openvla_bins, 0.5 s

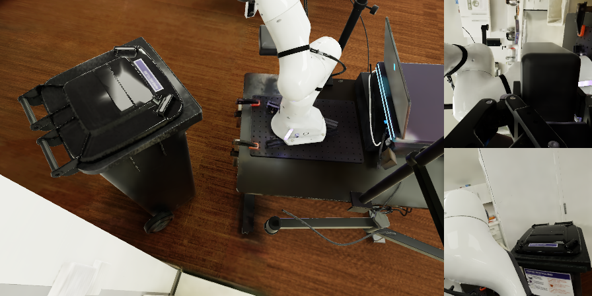R 193 -450 1132, -5 93 -37, 0 38 93, 53. Camera 1049, -1 -46 -89

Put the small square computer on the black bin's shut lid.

87 141 106 132 132 133 39
